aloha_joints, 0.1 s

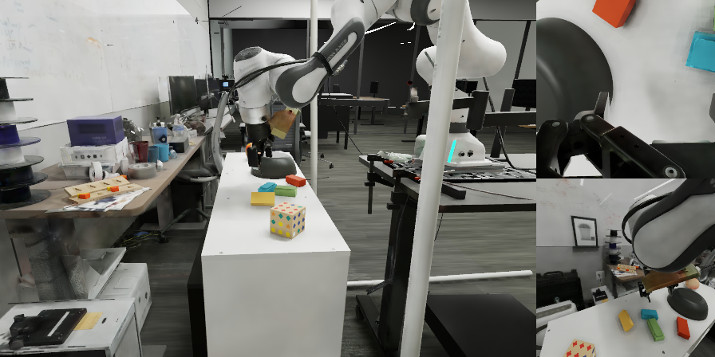R joints 40 51 -28 -88 3 121 39, 632 130 71, -13 -37 -92, 36 85 -39, 89. Camera 641 1076 321, -2 -95 -30, -100 2 1
[0.703, 0.882, -0.493, -1.534, 0.052, 2.104, 0.687, 1.00]

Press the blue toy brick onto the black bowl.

[0.675, 0.768, -0.435, -1.708, 0.154, 2.294, 0.674, 1.00]
